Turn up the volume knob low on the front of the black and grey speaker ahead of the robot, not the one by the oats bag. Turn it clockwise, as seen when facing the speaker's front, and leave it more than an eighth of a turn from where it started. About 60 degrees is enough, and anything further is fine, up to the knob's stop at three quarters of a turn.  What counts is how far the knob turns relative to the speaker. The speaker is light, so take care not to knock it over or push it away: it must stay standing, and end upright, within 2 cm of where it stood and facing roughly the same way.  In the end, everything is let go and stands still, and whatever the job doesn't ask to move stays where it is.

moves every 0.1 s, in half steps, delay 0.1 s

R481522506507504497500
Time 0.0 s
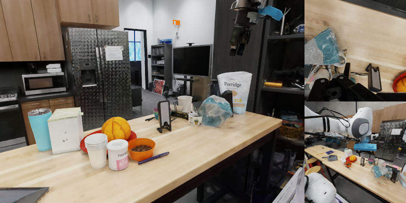C515 R580505431486598514434501424089e625448307

R462542513517506494500
R444562516523510492500
R439574516526512490500
R441578515528512490500
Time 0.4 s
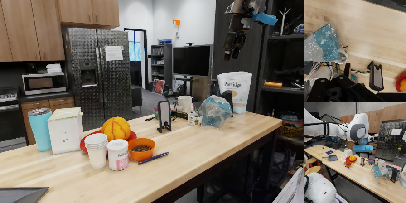C515 R574510433487597520433506426089e624448307

R459560512525512491500
R459560512525512491500
R458558514525512493500
R450566516527512492500
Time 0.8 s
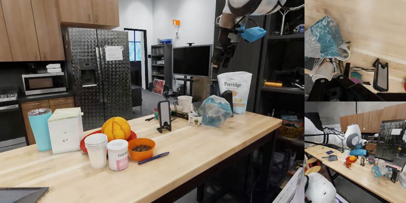C515 R565520434492595531431517430089e621447306

R460556514521510493500
R458558514519510494500
R455558516521510493500
R447564519523510492500
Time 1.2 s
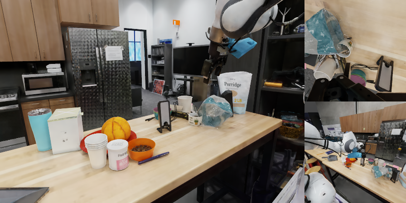C515 R557529435496592540429526435089e616445308

R456556515519510494500
R455560516517508494500
R452560519518508496500
R444566521520508495500
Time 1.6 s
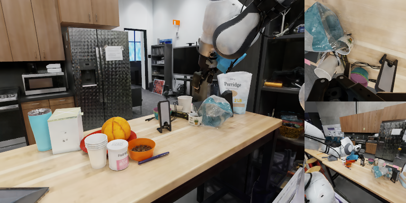C515 R549538437501588548427534440089e607442312

R453558517516508497500
R450560516514508498500
R446560522514508498500
R437564526516508497500
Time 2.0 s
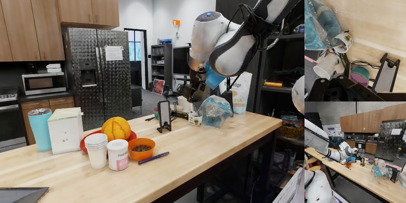C515 R542547438506583555427541446089e595440317

R443552525513506499500
R439554530512504501500
R437556535512504501500
R431564537514506502500
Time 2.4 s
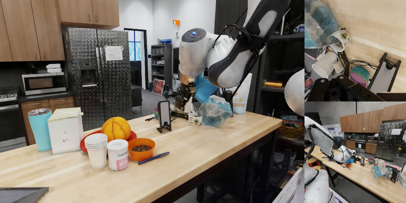C515 R535556439510579561427547451089e585439326

R440554533510506502500
R438556539510508502500
R437558546510508502500
R434564549512506501500
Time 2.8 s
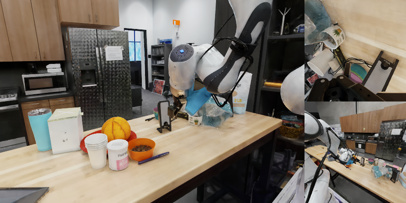C515 R528564442512575565427551455089e581440341

R440558542508506503500
R447556543506506504500
R453550541506506504500
R458542539505504502500
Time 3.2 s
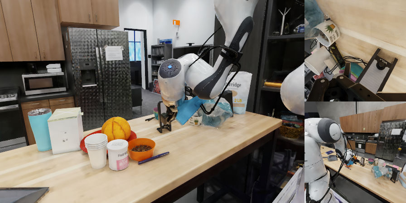C515 R522572447514572568426554459089e582443360

R465534533505504502500e489534577
R472528530e487530559
R477520528507502501500
R480514524507502501500
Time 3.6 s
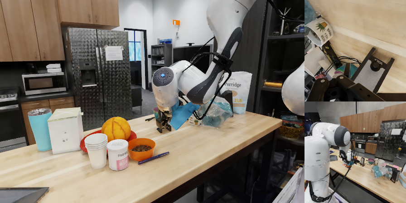C515 R518578450515571569426554460089e582447371

R484512523507502501500
R486512522506502499500
R486512522506502499500
R489508518506502499500
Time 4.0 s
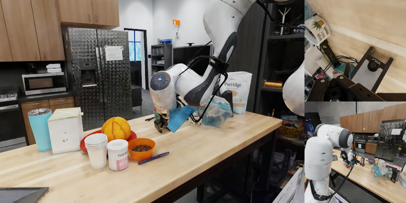C515 R516580452515570569426555461089e581450376

R490504518
R493500514
R495498513
R497496512
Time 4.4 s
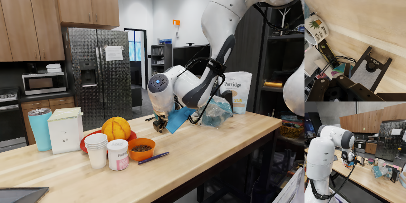C515 R515582453516570570426555462089e580451378

R499494512
R497496508
R498498505
hold
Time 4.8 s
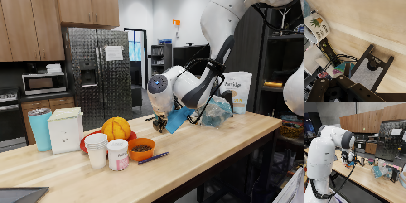C515 R515581454516569571426555463089e580451378

hold
hold
hold
R499512518496500506460
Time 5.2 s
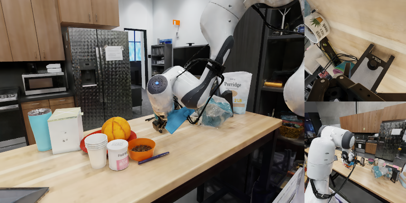C515 R514581454516568571425556463089e580452379

R499522531494500511460
R498530540493500514460
R496532535491500515460
R493530529491500515462
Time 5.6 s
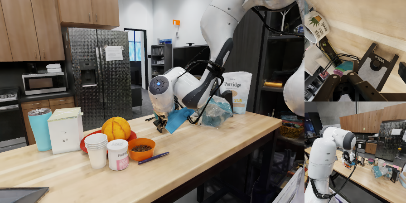C515 R515583459515568571424554464062e580453381

R491526524491498513471
R489520520491498513481
R490518518492498512490
R493514514492498512500
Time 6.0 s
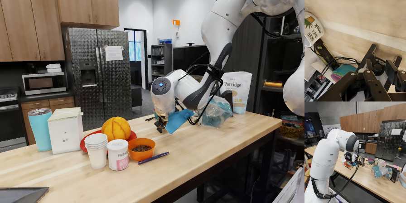C515 R515586463512571570421549464028e581456385

R492514512493498510500
R495514513493498510500
R494512511493498510500
R494508507493498510500
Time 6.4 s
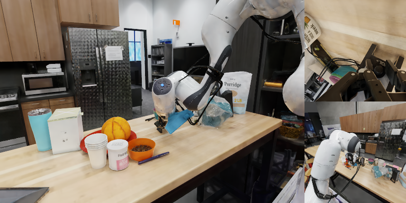C515 R514588465510571569420547463028e582457387

R495506502494498507500
R495502498494498507500
R495500498495498504500
R495500498495496504500
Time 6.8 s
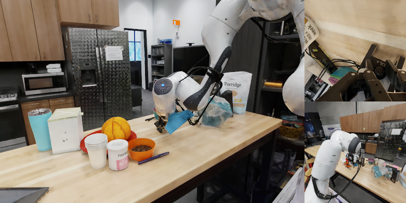C515 R514589466509572568419545463028e582458389

hold
hold
hold
hold
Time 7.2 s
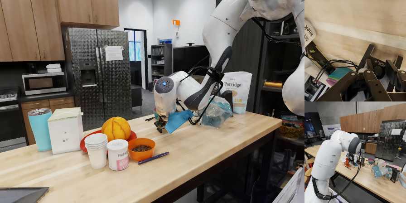C515 R514589466507574567418543462028e583458389

R499496498
R499496498500500500472
R499496498500500500472
R499500498493500514475
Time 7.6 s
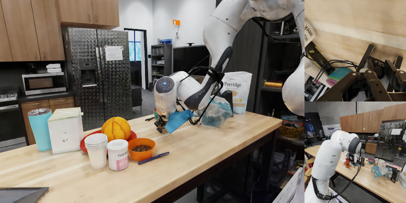C515 R513589466507574567418543461020e584458389

R499504498489502529485
R501506497484504542487
R503506497482508548487
R505508496480510548487
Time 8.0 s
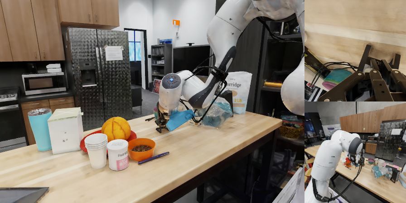C515 R512589466496578563414529458013e587458389

R502508495480512548490
R497508497479512551490
R492508501479512551490
R488508508477512552490
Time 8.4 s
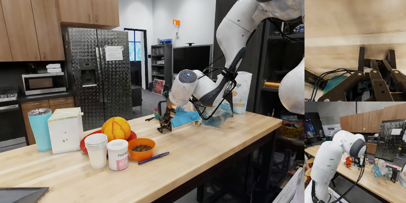C515 R513589465479581555409504459013e594459391

R485508511478512554490
R483506512478512554490
R483506510476512555490
R483506510476512555490
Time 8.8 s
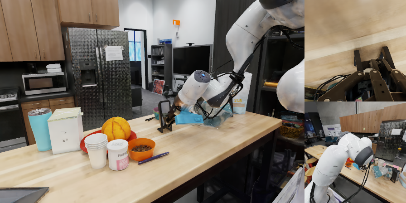C515 R513589465461578548410479462013e605465396

R483504510475512557490
R483504510475512557490
R482502508473512558490
R485500505480510544490
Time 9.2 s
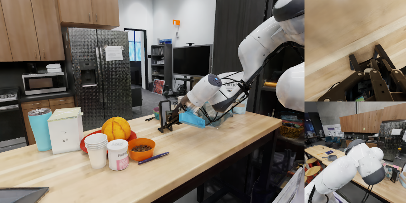C515 R513589465444572542417455467013e621477402

R487498499485510531490
R487498499490508518490
R487498499495506509490e520530504
R487498499497504503490e508518503
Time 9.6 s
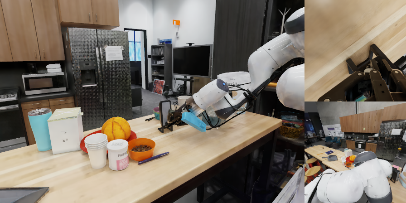C515 R513589465435565539424441473013e632488403

R487500501
R490500502
R493500503
R495500504
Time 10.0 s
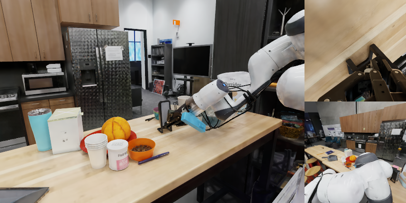C515 R512589464434565539425440473013e633490404

R497500503
hold
hold
hold
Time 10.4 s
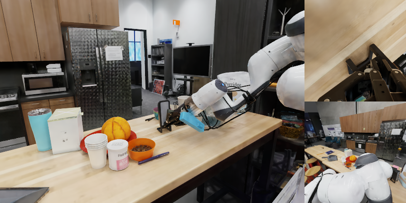C515 R511588465435565540424440474013e633491404

hold
hold
R503498497500500500540
R503498497500500500540
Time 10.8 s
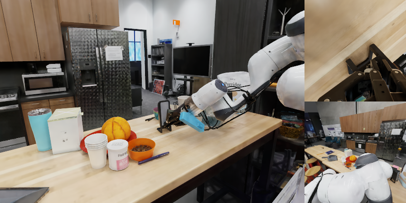C515 R511588465435565540424440475013e633491404

R510490489500500500540
R518486481500500500540
R537470461499500498540
R555456447499500498540
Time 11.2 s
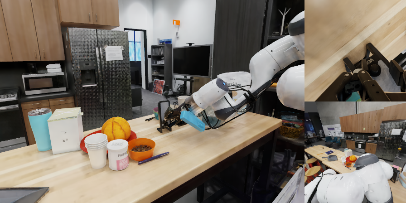C515 R511586463434564539425439475046e636490402

R569446434500500496539e554432425
R578440425499500494529e552418411
R563460441499500494520
R544482461499500492511
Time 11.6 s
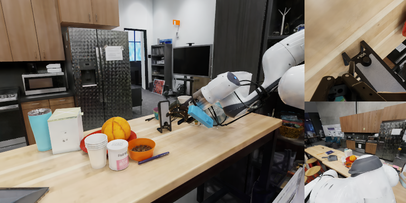C515 R519577456433562540426437475082e644485394

R521498479499498492500
R505502491499498494500
hold
hold
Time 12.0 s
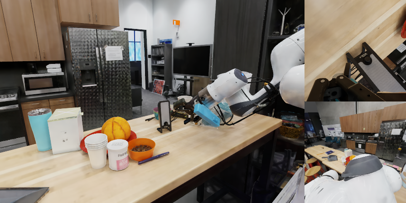C515 R522576452434564540425438475089e647482389

hold
hold
hold
hold
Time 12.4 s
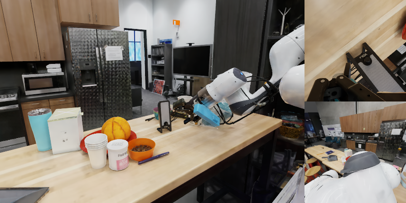C515 R522576452435565540424440474089e645480389

hold
hold
hold
hold
